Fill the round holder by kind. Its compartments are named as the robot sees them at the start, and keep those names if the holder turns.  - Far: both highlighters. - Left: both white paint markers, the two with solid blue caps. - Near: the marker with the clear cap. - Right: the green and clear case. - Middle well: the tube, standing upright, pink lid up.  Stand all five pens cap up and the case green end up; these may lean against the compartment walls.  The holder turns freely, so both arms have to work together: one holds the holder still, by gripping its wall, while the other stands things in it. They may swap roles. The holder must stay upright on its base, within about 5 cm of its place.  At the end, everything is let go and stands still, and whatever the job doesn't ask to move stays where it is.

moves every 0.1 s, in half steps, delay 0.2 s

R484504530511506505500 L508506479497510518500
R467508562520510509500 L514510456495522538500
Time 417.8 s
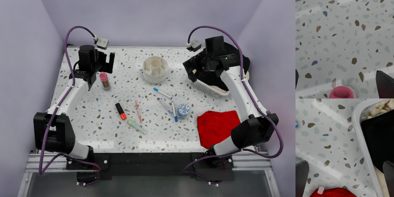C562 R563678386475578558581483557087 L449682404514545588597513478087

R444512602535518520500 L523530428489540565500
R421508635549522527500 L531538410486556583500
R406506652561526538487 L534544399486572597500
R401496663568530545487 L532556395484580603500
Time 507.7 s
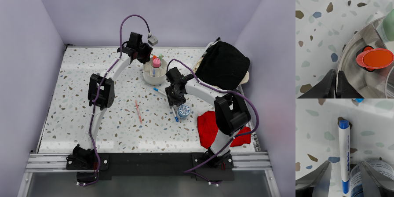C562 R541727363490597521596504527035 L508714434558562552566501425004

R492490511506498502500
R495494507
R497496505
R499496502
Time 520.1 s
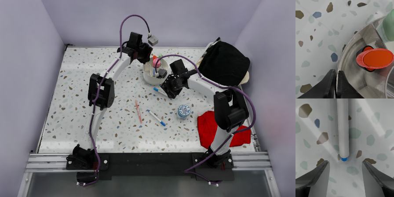C562 R537725380465590526555497583039 L508714434558562552566501425004

R501550498487500494500
R503538495491500496500
R505532489491500496500
R503522492495500497500
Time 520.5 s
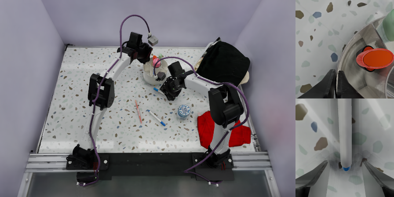C562 R537732380468592521555500584039 L508714434558562552566501425004

R502518494
R503518495
R503518495
R503518495
R503518495
R503518495
R502516497
R502510497
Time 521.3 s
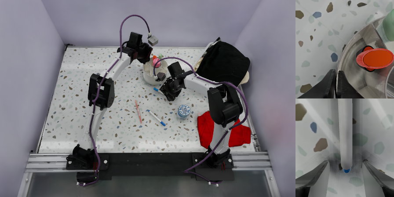C562 R537733379468593520555501584039 L508714434558562552566501425004

R502510497
R502510497
R502510497
R502510497
R502510497
R502510497
R502510497
R502510497
R501510498
R502510497498500499461
R502510497498500499461
R500510493497498500475
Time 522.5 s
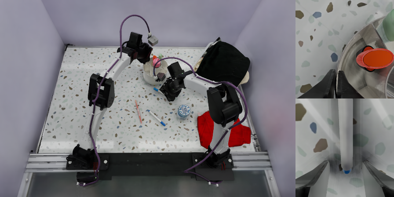C562 R538733380468593520555501584032 L508714434558562552566501425004

R501504491496498499489
R501504491496498499489
R501504491496498499489
R501488496502498501490
R500472497505498503490
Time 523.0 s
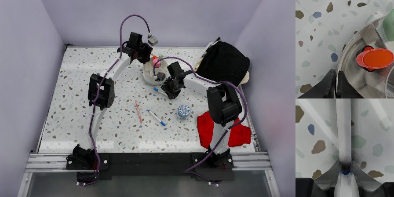C562 R537733380469593520555501583012 L508714434558562552566501425004

R496458495509496504490
R494442491513494506490
R490432479514490505490
R485424470517486504490
R457442463514484500490
R435470460509484497490
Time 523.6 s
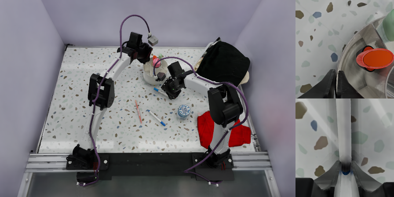C562 R537731379468593520555500584012 L508714434558562552566501425004

R413492461501504498490
R401502467496526502490
R417508483497532505490
R433504498503528507490
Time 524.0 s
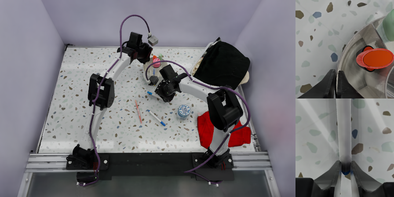C562 R527729371468593518548499587012 L508714434558562552566501425004

R464498506507518507490
R478496514509508508490
R486496512508502506490
R492494509507498505490
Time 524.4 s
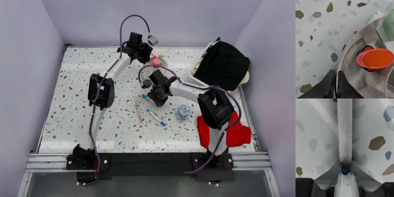C562 R520733367471594517557503582012 L508714434558562552566501425004

R492494509507498505490
R493494510507498505490
R492494509507498505490
R492494509507498505490
R492494509507498505490
R492494509507498505490
R492494509507498505490
R493494507507498505490
R498496503
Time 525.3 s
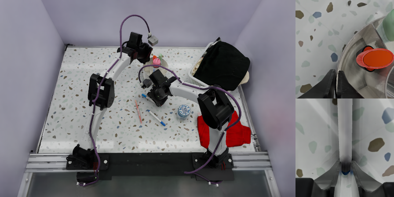C562 R519733368470594518558502582012 L508714434558562552566501425004

R500496500
R502496497
R502496497
R502496497
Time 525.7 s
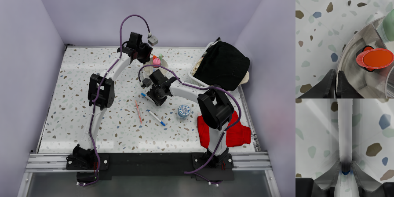C562 R518733369469593520558502582012 L508714434558562552566501425004

R502496497
R502496497
R502496497
R502496497
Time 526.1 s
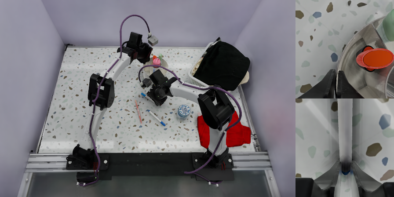C562 R518733369468593520557501582012 L508714434558562552566501425004

R502496497
R502496497498500499524
R502496497498500499524
R502498497498500499522
R501498498
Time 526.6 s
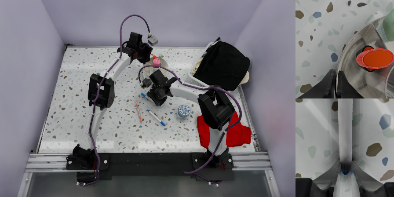C562 R518733369468593520557501582022 L508714434558562552566501425003

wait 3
R499480502503502502500
R498464503507502505500
R499444509511504508500
R497428518518506513500
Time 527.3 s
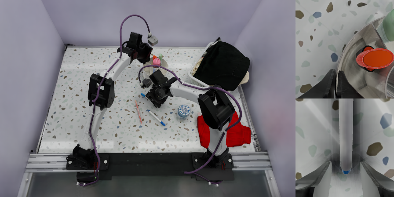C562 R518733369469593520557502582034 L508714434558562552566501425003

R510418521523514516500 L500500500502500501519
R526418523523522516500 L500500500500500500519
R546426542526542518500 L500500500500500500517
R558430567528560522500 L503490507
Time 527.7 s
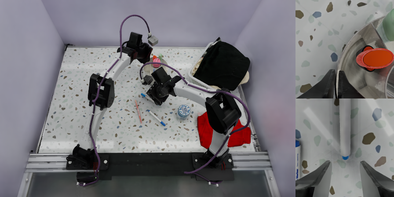C562 R519723368465590526557499582034 L508715434558563551566500425012

R564440601527574521500 L503462509509500497500
R562444624524578522500 L502436511515500496500
R552436646523576519493 L498414510519498494500
R541418665525574520493 L495390511520498492500
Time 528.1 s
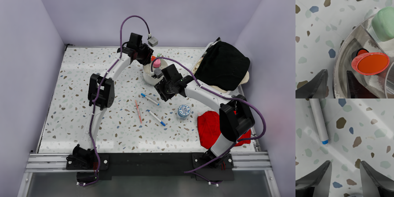C562 R528715374467585541574496567034 L508716433558564550566499425021

R526414684528572522490 L488376499518494491500
R525430681527568521495 L485366490516490491500
R516454672524562522500 L479376471503478492500
R508468667522556520500 L474396457487464491500
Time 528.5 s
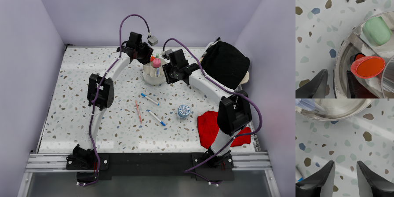C562 R533705393475578558590497543027 L507714433558564551566500425021

R503486636520544516500 L460438428462442491500
R502496609515534513500 L445474403442426492500
R503506566511520508500 L444504366426416495500
R500504546508512506500 L450512344420414496500
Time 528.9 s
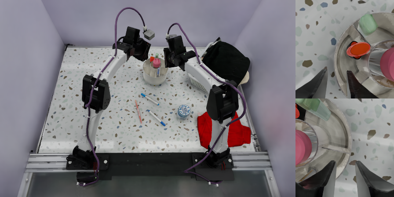C562 R533700417485570570598502519024 L502702427550567555578493438021

R504506529507508505500 L464518328421420498508
R504508525505508503500 L471520321422426500508
R504506525505508503500 L476524325427432507510
R504508525505508503500 L476530328429436511505
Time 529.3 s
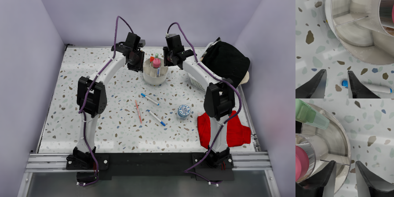C562 R533702420487570570599502516024 L495708408532585542594478472023

R504506525505508503500 L477548340432444521500
R504506525505508503500 L478566350434450525500
R504506525505508503500 L482560390450466523500
R504506525505508503500 L489556422462478520500
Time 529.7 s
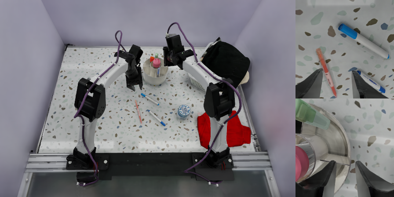C562 R533702420487570570599502516024 L491717380517598511598482512032

R504504525505508503500 L498540464478490514500
R504494522508506503500 L501532488487496508500
R501482520509504504500 L499520492492500504500
R499478516509502504500 L497506493
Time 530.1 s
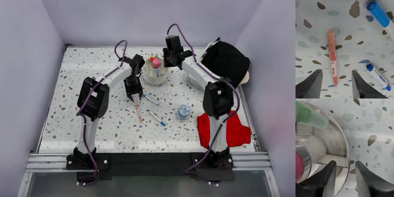C562 R534705421488572569599502515024 L490726370509599495597492525032

R496482509506502502500 L497496493
R498488503 L496496495
R500496497 L496496495
R501502496 L496494495
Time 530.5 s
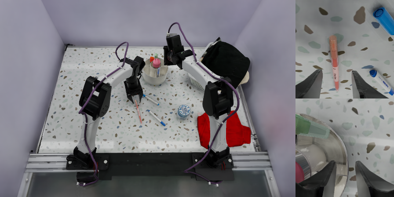C562 R534703423488568572599503513024 L490728369508599493597494525032

R499504494 L496494495
R499504494 L497494493
R499502494 L498494496
R501504496 L498494496
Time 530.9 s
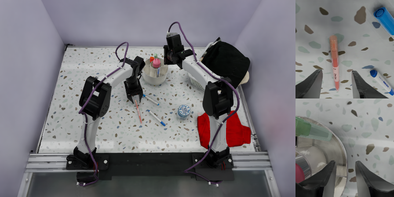C562 R534703424489568572599503512024 L490728369508599492597494525032

R501504496 L500494497
R501504496 L500494497
R501504496 L500494497
R502502497 L501494498
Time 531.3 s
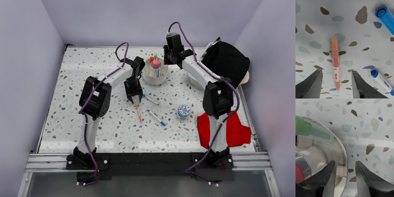C562 R534703424489568572599503512024 L490728369508599492597495525032

R502504497 L501494498
R502502497 L501494498
R501502496 L501494498
R501502496 L500494500
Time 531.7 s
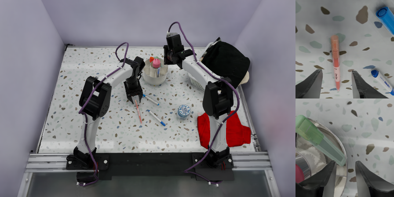C562 R534703424489568572599503512024 L490728369507599492597495525032

R502502497 L500496500
hold
hold
hold
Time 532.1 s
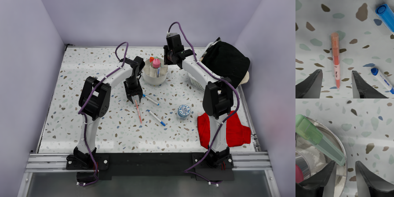C562 R534703423489568572599503512024 L490727369508599492597494525032

hold
R492490509501478498500 L503514500495500504500
R485478519502456497500 L504528498491500506500
R475474526505432496500 L506540499490500508500
R467470533509420494500 L505552506490500508500
R471496528506434495500 L504556508490500508500
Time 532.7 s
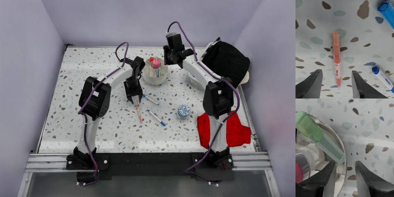C562 R533701424484569571598502520024 L490728368507599491597495525032

R475520519502450494500 L502552511491498506500
R478538507495470497500 L500542507492498504500
R482542502494484498500 L498538506492498504500
R486528502497492500500 L498532503495498504500
